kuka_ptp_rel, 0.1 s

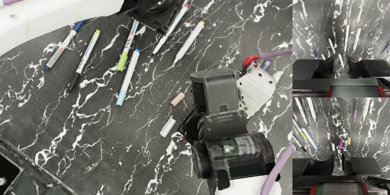R joints 44 106 78 -41 9 45, 295 -26 79, 37 15 -92, -1 -99 -16, 22. L joints -21 119 96 -49 -9 -25, 416 153 80, 35 3 -94, 9 -100 0, 22. Camera 178 -4 760, 15 12 -98, 58 -82 -2

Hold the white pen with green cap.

R: PTP_REL {A1 -0.93, A2 -0.74, A3 -1.15, A4 1.43, A5 -1.60, A6 0.00}
R: GRIP(20.9)
L: PTP_REL {A1 0.41, A2 -0.98, A3 -2.40, A4 0.92, A5 -0.25, A6 -0.88}
L: GRIP(25.6)
